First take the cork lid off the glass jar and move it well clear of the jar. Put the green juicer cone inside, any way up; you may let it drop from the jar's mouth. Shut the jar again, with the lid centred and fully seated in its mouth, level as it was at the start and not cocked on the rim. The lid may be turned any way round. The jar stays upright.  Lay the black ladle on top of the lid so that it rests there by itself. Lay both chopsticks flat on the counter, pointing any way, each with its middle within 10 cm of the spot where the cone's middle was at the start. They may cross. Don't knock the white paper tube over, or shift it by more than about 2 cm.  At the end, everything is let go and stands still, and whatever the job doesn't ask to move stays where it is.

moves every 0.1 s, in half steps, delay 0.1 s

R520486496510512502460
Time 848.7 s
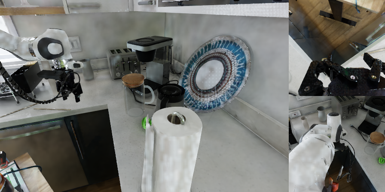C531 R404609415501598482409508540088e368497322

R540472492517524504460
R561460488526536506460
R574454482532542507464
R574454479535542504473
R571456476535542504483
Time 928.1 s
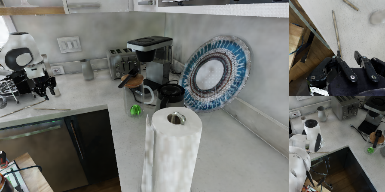C531 R365610433494599515528487595044e359498314

R456560495474472488500
R472560492478482490500
R488556489482490491500
R500550487484496493500
R505544488489500493500
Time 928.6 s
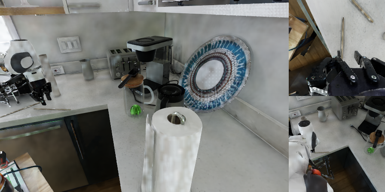C531 R357620434497600505511495599044e363498325

R507536489492502494500
R508532491494502492500
R508530491494502492500
R508528491494502492500
R508528491495502494500
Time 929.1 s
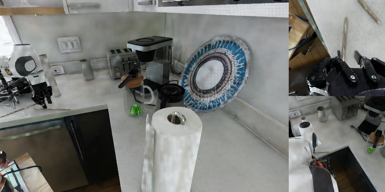C531 R356625434497600502508498600044e365499330

R509524489495504494500
R509518489495504494500
R511512488496504493500
R511508488496504493500
R511508488496506493500
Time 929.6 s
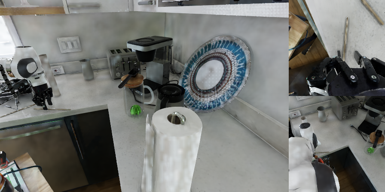C531 R356627434497600501507499600044e366499333

R511508488496506493500
R511508488496504495500
R511506488
R509504489
R507502489
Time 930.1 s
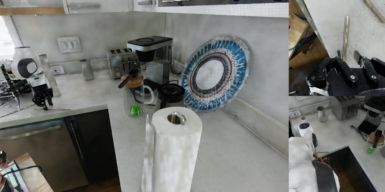C531 R357628434499600501509499600044e366499333

R502500490
R501500492
R500498494
R500498497
R500496497
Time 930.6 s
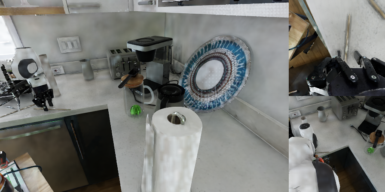C531 R357629433500600500510500600044e366499333

R502496499
R502496499
R502496499
hold
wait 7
R498506501500500500489
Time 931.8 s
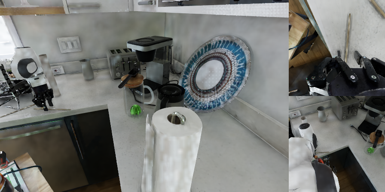C531 R358628433500600500510500600044e366499333

R498510501500500500489
R498516501500500500491
R497518503
R497522505
R496524508
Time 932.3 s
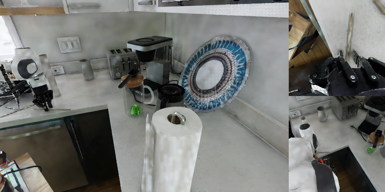C531 R358629431500600499509501600033e366499333

R496526511
R496528514
R495530515
R495536515
R500500500500500500500
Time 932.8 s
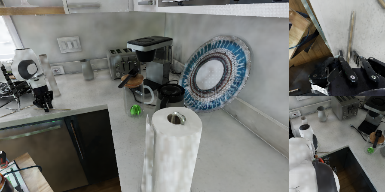C531 R358630431501600499509501600033e366499333

R500500500
hold
hold
R500498500500500500467
R500498500500500500467
R500498500500500500469
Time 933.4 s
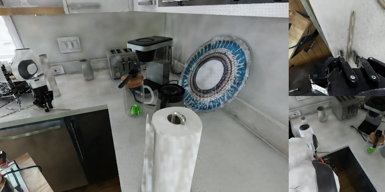C531 R358630431502600499509501600026e366499333

R500498500500500500479
R498500501500500500488
hold
R518460490500492500500
R537418479500484500500
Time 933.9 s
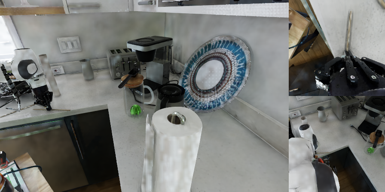C531 R359630431502600499509501600004e366499331

R569394460501472502496
R592384445503464500496
R592404438503464500496
R585428433503466500496
R573450435503470500496
